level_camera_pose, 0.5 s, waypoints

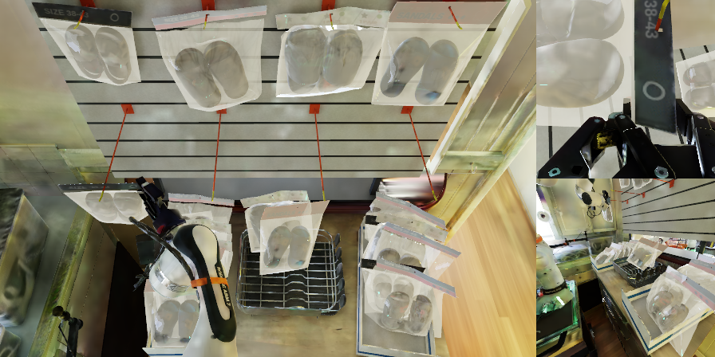R -331 864 610, -64 -13 76, 19 -98 -1, 45. Camera 1504, 0 80 59, 100 0 0
R417716402436487576519402499045

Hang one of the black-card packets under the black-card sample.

R417716426445490583519402500004
